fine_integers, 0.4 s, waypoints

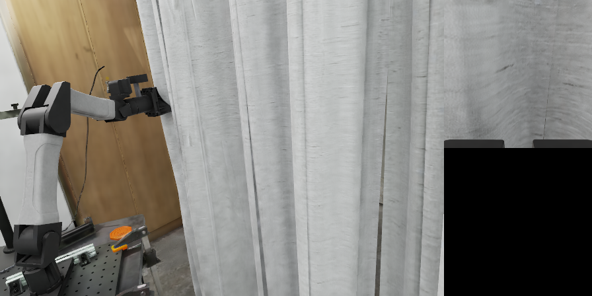R 354 505 283, 82 57 -3, 57 -82 2, 0. Camera 337 -624 469, 15 94 -31, 96 -21 -16
35362,50489,28262,-19115,-6207,-18615,0

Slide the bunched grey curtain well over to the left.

32225,53704,28636,-18816,-6439,-18484,0
